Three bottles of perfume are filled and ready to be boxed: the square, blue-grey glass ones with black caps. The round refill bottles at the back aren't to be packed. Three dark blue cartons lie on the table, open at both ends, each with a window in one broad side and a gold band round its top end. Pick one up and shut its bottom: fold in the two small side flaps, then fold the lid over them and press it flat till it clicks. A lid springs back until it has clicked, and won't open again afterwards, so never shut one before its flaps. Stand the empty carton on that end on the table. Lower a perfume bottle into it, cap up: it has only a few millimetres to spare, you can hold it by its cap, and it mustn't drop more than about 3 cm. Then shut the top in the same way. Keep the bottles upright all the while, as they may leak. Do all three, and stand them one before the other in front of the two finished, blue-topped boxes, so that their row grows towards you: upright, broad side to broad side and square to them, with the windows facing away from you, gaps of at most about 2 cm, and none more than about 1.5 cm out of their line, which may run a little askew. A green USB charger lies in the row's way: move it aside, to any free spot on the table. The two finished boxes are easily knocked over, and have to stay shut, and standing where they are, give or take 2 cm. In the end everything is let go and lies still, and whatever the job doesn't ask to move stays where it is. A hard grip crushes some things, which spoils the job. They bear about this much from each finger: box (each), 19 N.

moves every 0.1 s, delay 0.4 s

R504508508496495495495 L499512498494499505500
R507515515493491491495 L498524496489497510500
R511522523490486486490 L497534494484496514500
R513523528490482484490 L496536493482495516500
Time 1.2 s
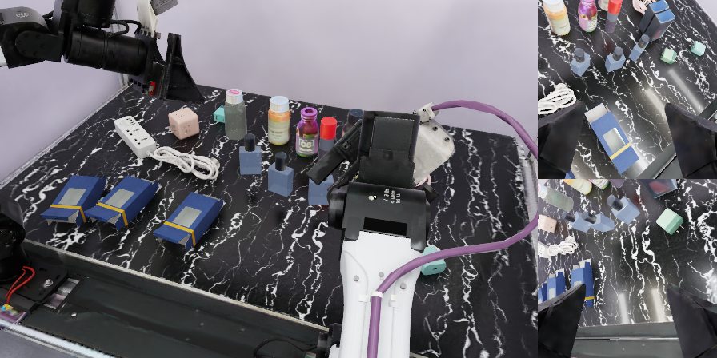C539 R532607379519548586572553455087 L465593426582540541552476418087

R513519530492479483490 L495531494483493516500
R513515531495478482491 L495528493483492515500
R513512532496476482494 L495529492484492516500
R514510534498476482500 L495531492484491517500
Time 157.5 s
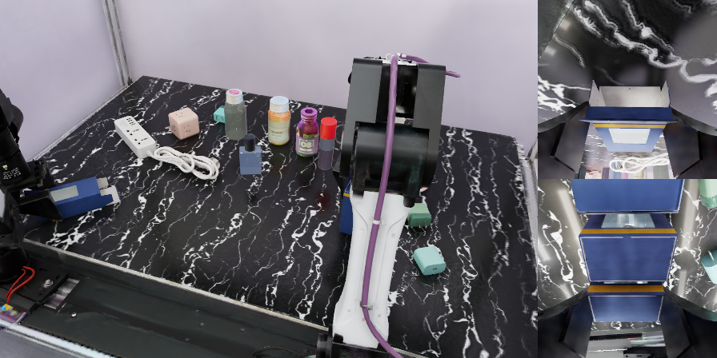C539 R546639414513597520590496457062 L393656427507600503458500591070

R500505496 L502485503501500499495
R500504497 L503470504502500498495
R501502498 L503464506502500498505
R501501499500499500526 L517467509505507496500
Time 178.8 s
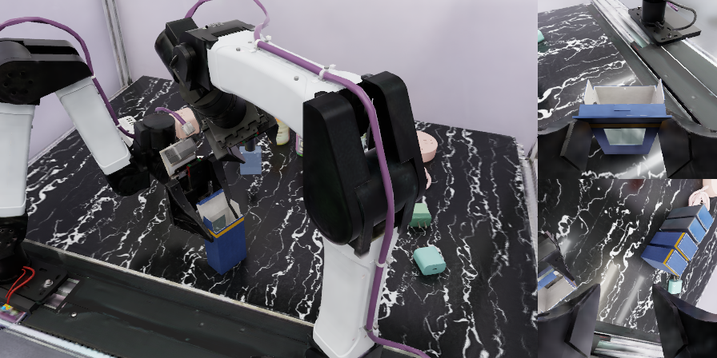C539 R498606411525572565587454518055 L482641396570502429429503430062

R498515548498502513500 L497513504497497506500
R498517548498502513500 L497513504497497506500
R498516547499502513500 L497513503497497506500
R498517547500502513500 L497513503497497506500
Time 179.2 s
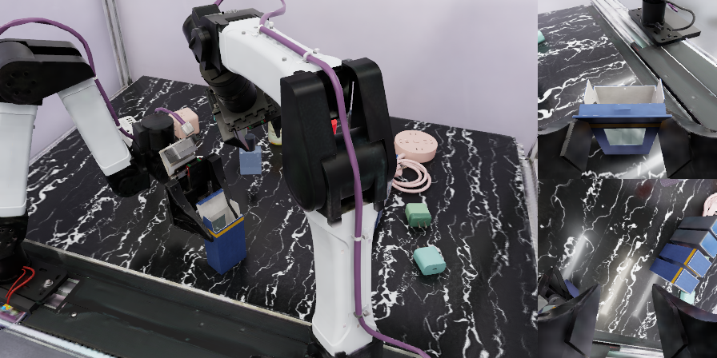C539 R499610424521578559592464515055 L482641396570502429429503430062

R497519547500503513500 L497513503497497506500
R497518545501503513500 L497513503497497506500
R495518547503503513500 L497513503497497506500
R494518543503504513500 L497513503497497506500
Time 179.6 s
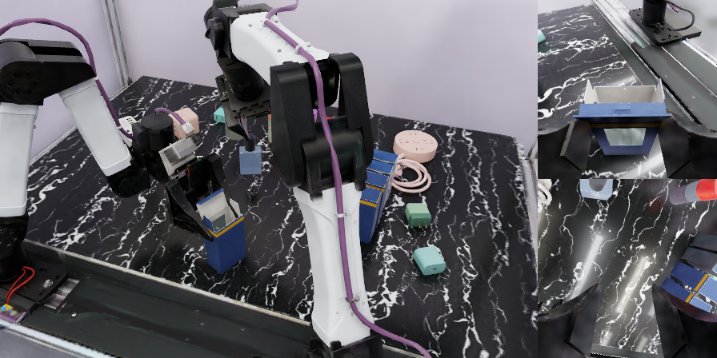C539 R499615436516581556595473512055 L482641396570502429429503430062

R494515542504504512500 L497513503497497506500
R494511537505504511500 L497513503497497506500
R492510529504503509500 L497513503497497506500
R491509522504502508500 L497513503497497506500
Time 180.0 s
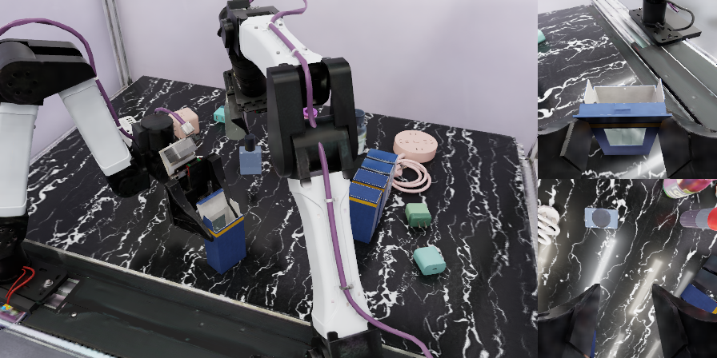C539 R499621450509583555598483509055 L482641396570502429429503430062

R490507519504502507500 L497513503497497506500
R490507516504501506500 L497513503497497506500
R490506517504501506500 L497513503497497506500
R490506517504501506500 L497513503497497506500
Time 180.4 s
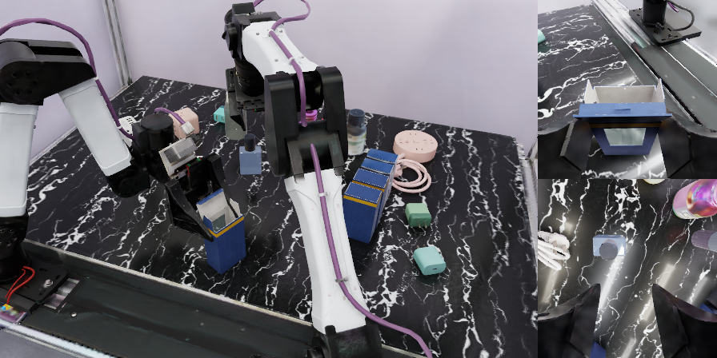C539 R496624457505582557599489507055 L482641396570502429429503430062

R491506517504501505500 L497513503497497506500
R491506515503501505500 L497513503497497506500
R492505514503501505500 L497513503497497506500
R493504512503500504500 L497513503497497506500
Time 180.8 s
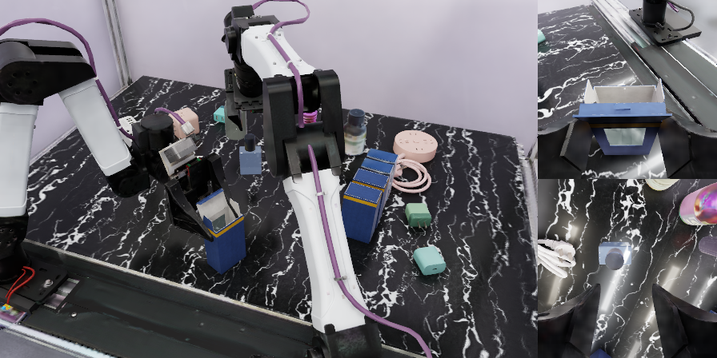C539 R495626460503582557600492506055 L482641396570502429429503430062

R494503509502500504500 L497513503497497506500
R494502508502500503500 L497513503497497506500
R495502508503500503500 L497513503497497506500
R496503507502500503500 L497513503497497506500
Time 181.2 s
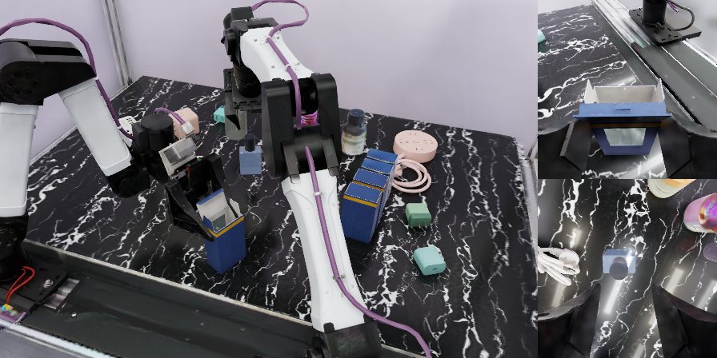C539 R494627462502581558600493505055 L482641396570502429429503430062

R496504506502500503500 L497513503497497506500
R496505505 L497513503497497506500
R498505503 L497513503497497506500
R499506501 L497513503497497506500
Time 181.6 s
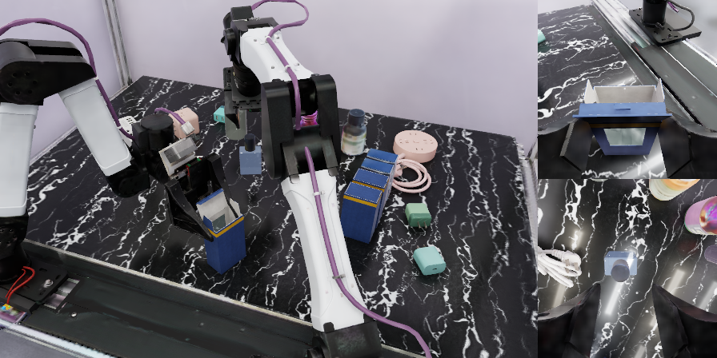C539 R493627463502581559600494505055 L482641396570502429429503430062

R500505499 L497513503497497506500
R501503499 L497513503497497506500
R501502499 L497513503497497506500
L497513503497497506500
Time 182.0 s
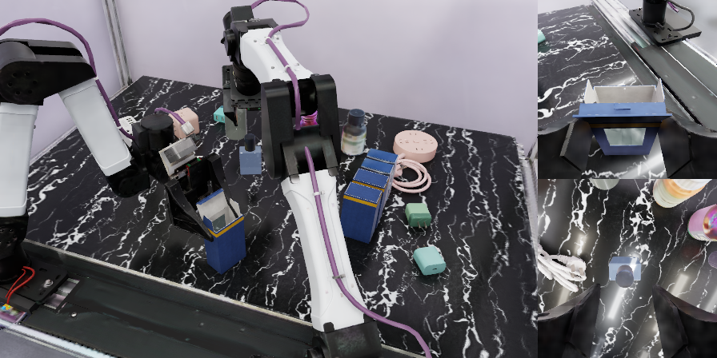C539 R492627464500579561600496505055 L482641396570502429429503430062

R501498500 L497513503497497506500
R501498500 L497513503497497506500
R501498500 L497513503497497506500
R501498500 L497513503497497506500
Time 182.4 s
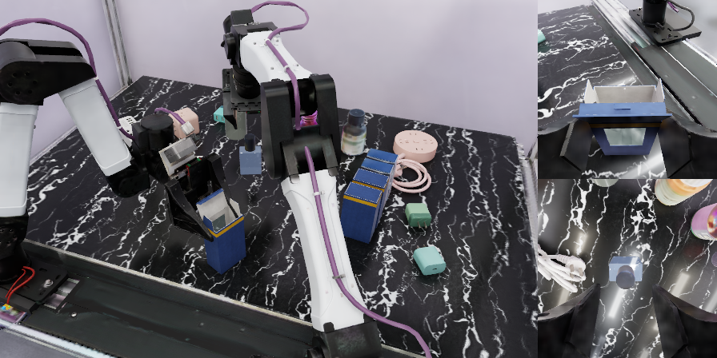C539 R492629464500580560600497505055 L482641396570502429429503430062

R501498500 L497513503497497506500
R501498500 L497513503497497506500
R501498500 L497513503497497506500
R499508503501501500500 L497514502497497510500
R498519506503501501500 L496515501498497513500
R498528504502501500500 L498507501500497511500
R499529501 L501499500501498509500
R499510503504501501500 L502499500500498507500
R498499506505501501500 L503499500499498506500
R498488507506501501500 L503500501499498504525
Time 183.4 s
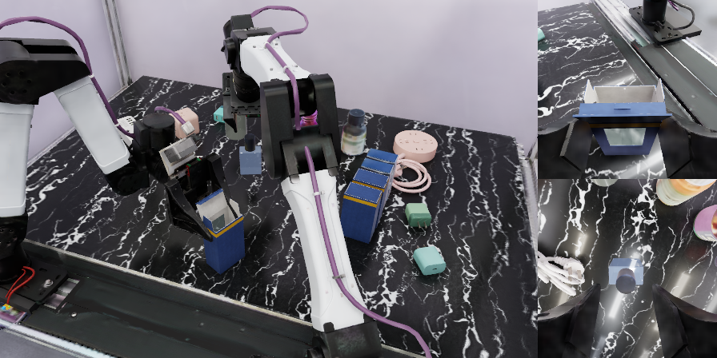C539 R492637464500582558600496505055 L481641396571505429429501429062

R498485506506501501500 L503499501499498504525
R499486504505501501500 L504497502500498502520
R499487502504501500500 L505494502
R499487501503501500500 L505491502502499497500
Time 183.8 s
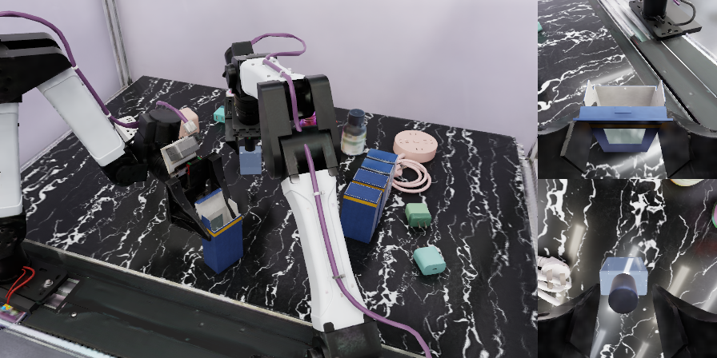C539 R492644463501582557600496504055 L481642396571508430430498429066

R500487501503501500500 L505490502503500496500
R500487501503500500500 L505489501503500496500
R500488500503500500495 L504490501502500496500
R500490501502500500495 L502494500
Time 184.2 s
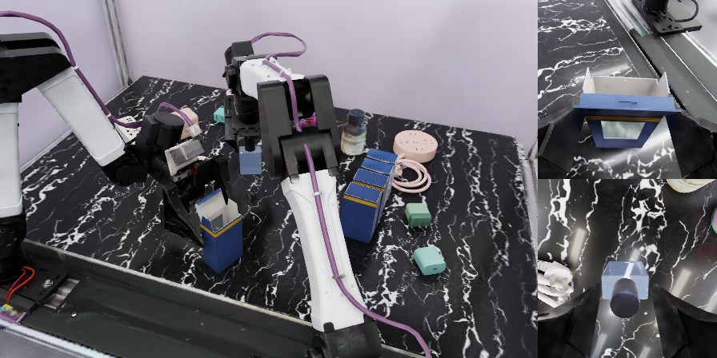C539 R492644464501582558600496504055 L480644396572510431432492427086

R499495501501500499490
R499500500500500499490
R499502500500500499490
R499502500500500500490 L500502499
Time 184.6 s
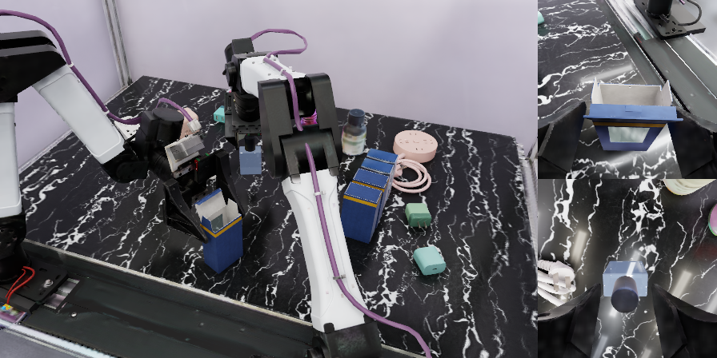C539 R492641464500580560600497504051 L481641397573510432432496427086

R500503500499500500490 L499502499
R500502501499500500490 L499503499
R500502500499500500490 L499504499
R500502501500500500490 L499504499
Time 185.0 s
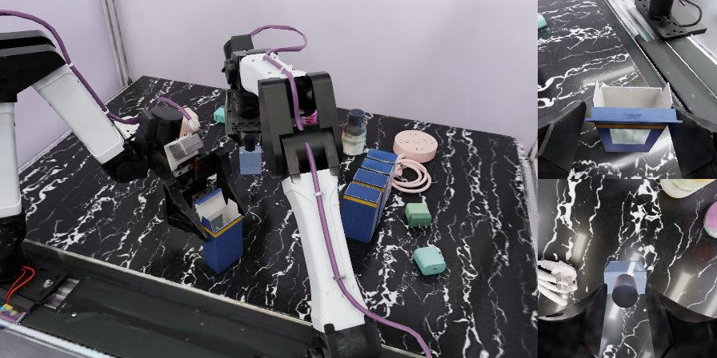C539 R492640464501580560600496503038 L482640397573509432432498427086

R500502500500500500490 L499504499
R500503500499500500490 L499504499
R500502500499500500495 L499504499
R500502500500500500495 L499503499
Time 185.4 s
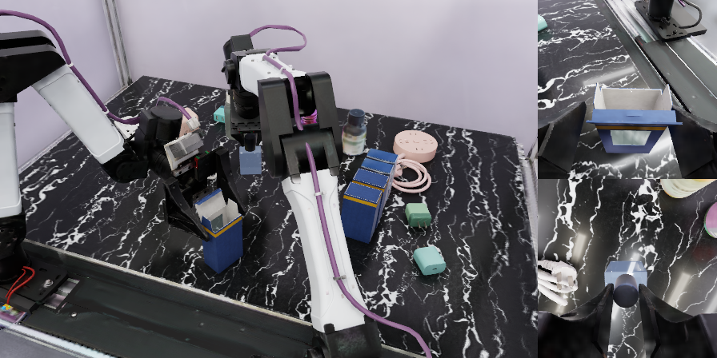C539 R492640464501580560600496503024 L482640397573509432432498427086

R500502501500500500495 L499502499
R500503500500500500505
R500503500 L491491501498501503500
R500503500 L483482502496502506500
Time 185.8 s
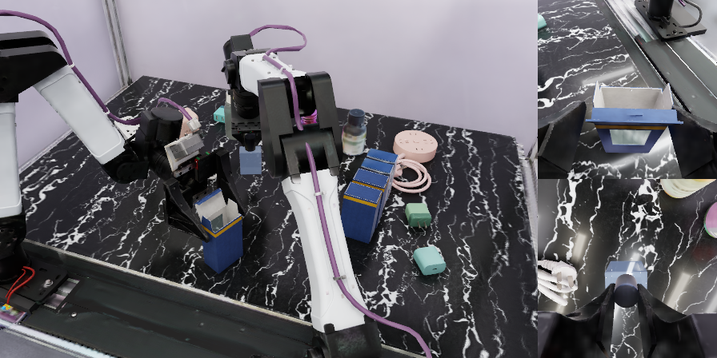C539 R492640464501580560600496503023 L482641397573509432432497427086

R500503500 L479468506496502506500
R500503500 L479454509498503502500
R500502500 L485449515501501498500
R500503500 L488452516502501497500
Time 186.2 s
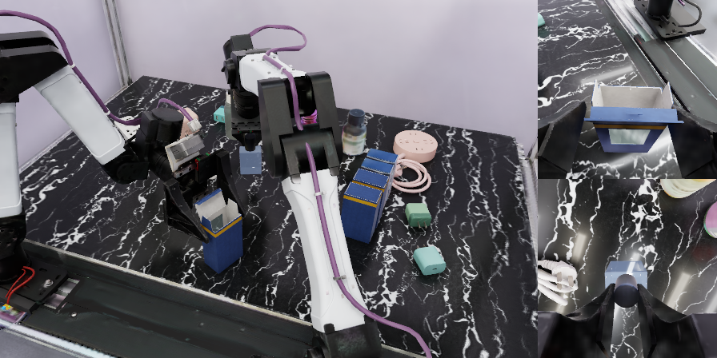C539 R492640464501580560600496503023 L481641396572510431432492427086

R500503500 L489463512501501497500
R500503500 L483477520500496499500
R501503499 L477487529500492499500
R500503499 L474492535500488499500
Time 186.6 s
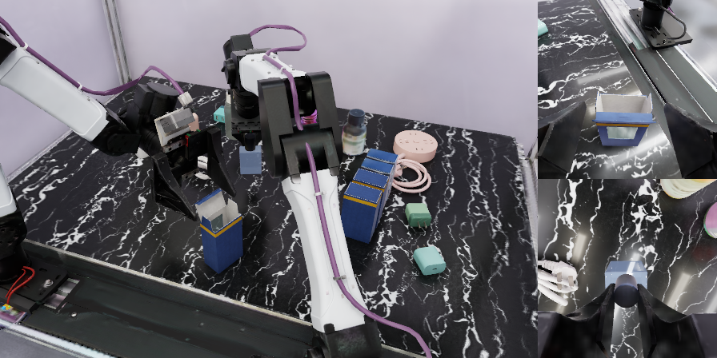C539 R492640464501580560600496503023 L477627400572510431432495427086

R500494498498498500500 L472492538500487498500
R500485496497497499500 L472493536500487498500
R499479495497496499500 L472495533500488499500
R497468488498492500500 L472496534500488499500
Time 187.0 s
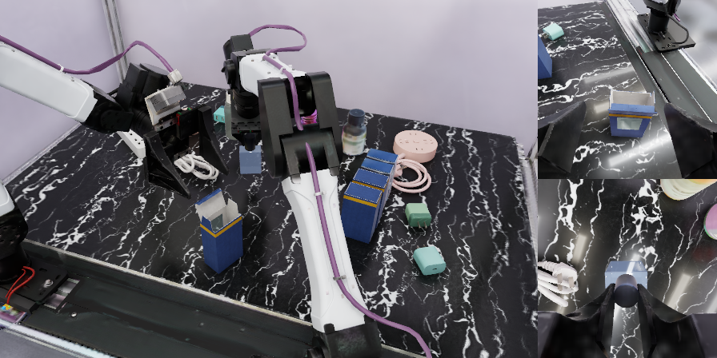C539 R492640464501579561600496503023 L473623409578510438438495422086

R495463480499489500500 L472496534500488499500
R495459472499486500500 L473494535500487498500
R494450465500484501500 L474491536501487497500
R492443460502483501500 L474490536502487497500
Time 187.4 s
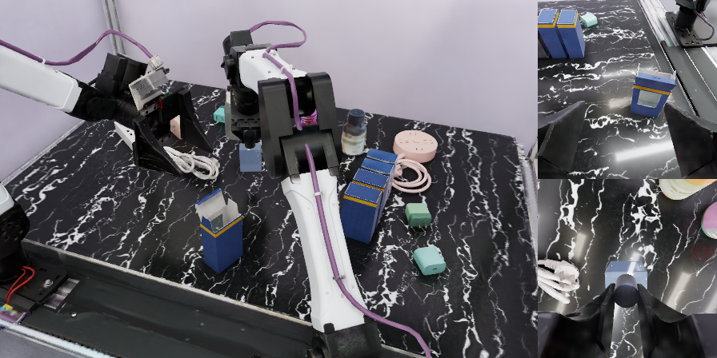C539 R492636464501580560600496504023 L466622421587511451452495413086

R490444458502483501500 L475489536502487497500
R490451455501483501500 L475489538502487497500
R490458454499482501500 L475488539502486497500
R492464452498483500500 L475489541502486497500
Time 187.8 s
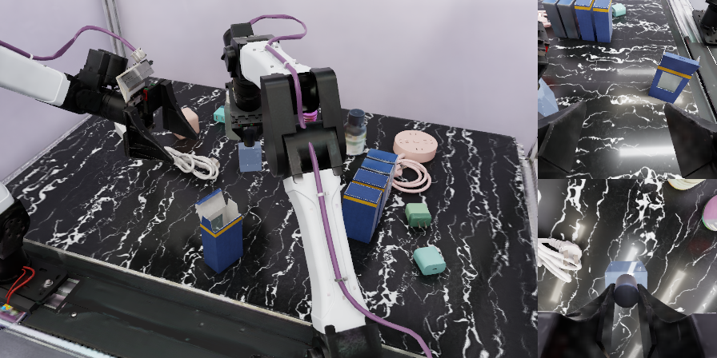C539 R491630457495582558599496514023 L458623433593511466467495406086

R492466451498483500500 L475492541502486498500
R492466449499482500500 L475495540501486499500
R491466449499482501500 L475496539500486499500
R492466449500482501500 L482494529501490499500
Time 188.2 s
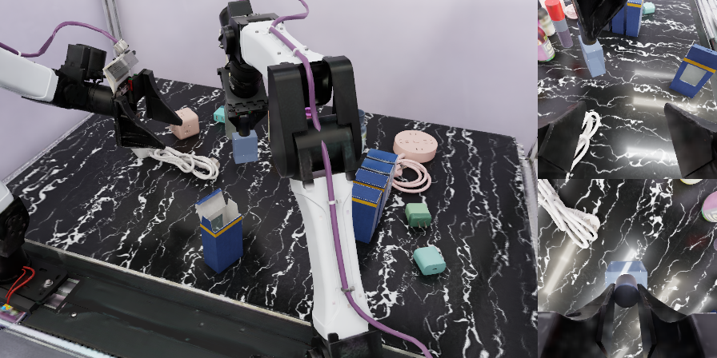C539 R489618447488581558596496526023 L450621445598510481482496402086

R492467449500483501500 L490492520502494499500
R492471450499483501500 L496491512503497500500
R491472449499483501500 L497491509503498500500
R491474448499483501500 L497492509503498500500
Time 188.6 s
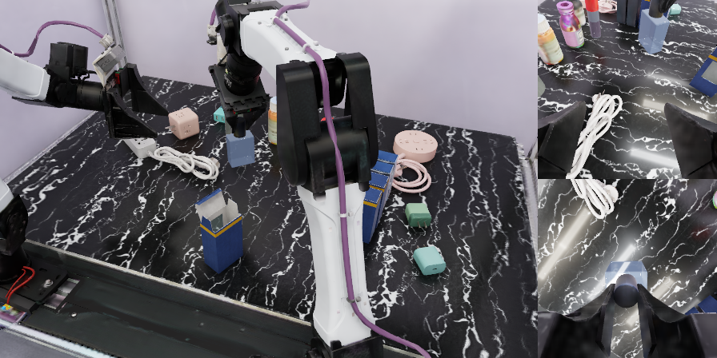C539 R488612436481581556593496537023 L443623453599509493493494400086

R492477449499484501500 L497494507
R491479447500483501500 L497496506
R490482449501483502500 L497498504
R490486451501483502500 L497499502
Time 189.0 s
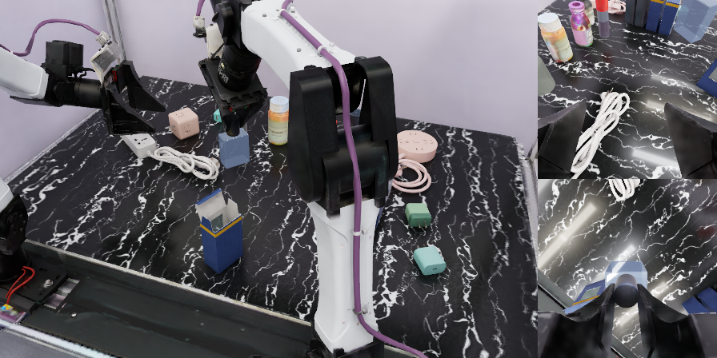C539 R485603423473580554587496550023 L442622455599509495496495400086

R493489465500487502500
R495497472500489501500
R496504476499490500500
R496509475498490500500
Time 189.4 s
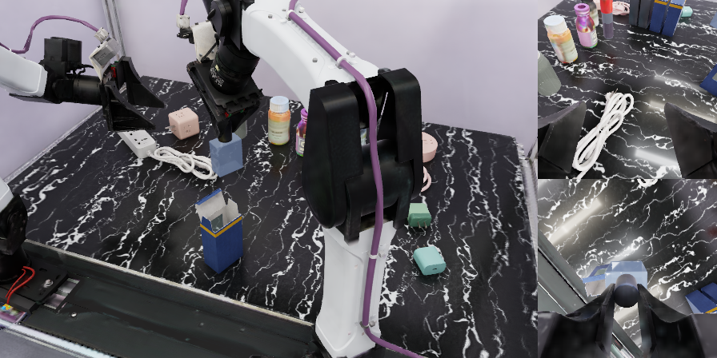C539 R483598409466579551580495560023 L442621457600509497497496400086

R494503479500490501500
R495497485502492503500
R495496489502493503500
R496497491502494503500
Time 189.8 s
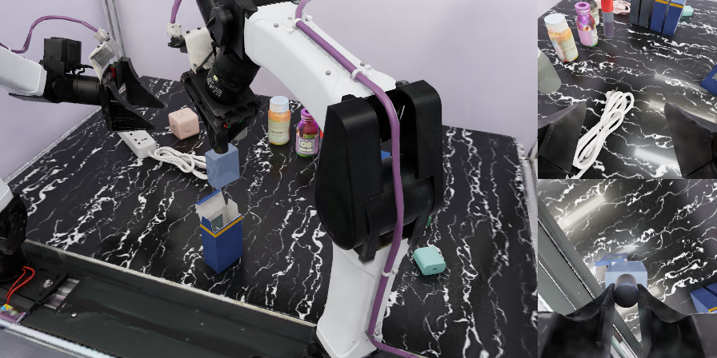C539 R482601403464581547575496566023 L441621457600509497497496400086

R496499492501494502500
R496501492501494502500
R496500492501494502500
R496497493501494503500
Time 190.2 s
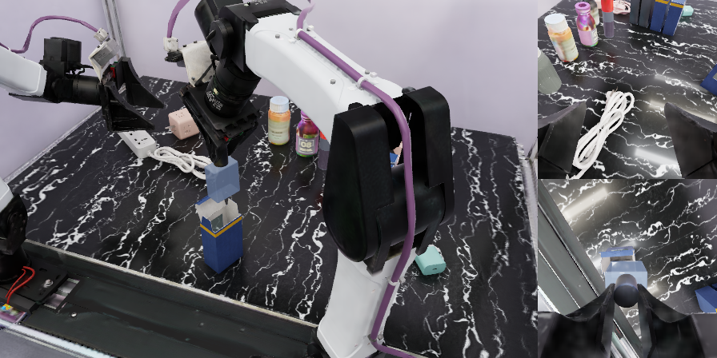C539 R482602400463581546573496568023 L441621457600509497497496400086

R495494494501494503500
R495492495502495503500
R495492495502495503500
R496492496502495503500
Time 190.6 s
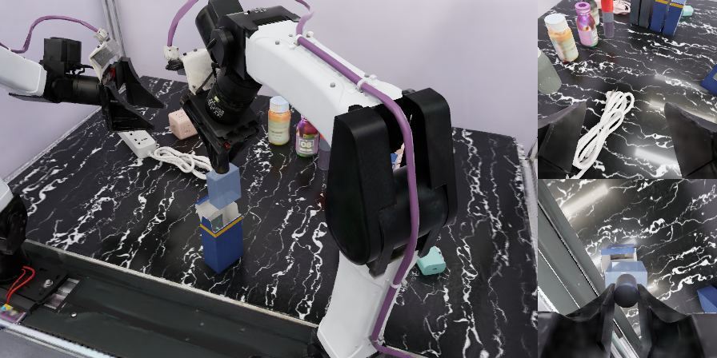C539 R483605398463582544573496569023 L441621457600509497497496400086

R496492495502495503500
R496493496501496503500
R497495497501497502500
R498499499
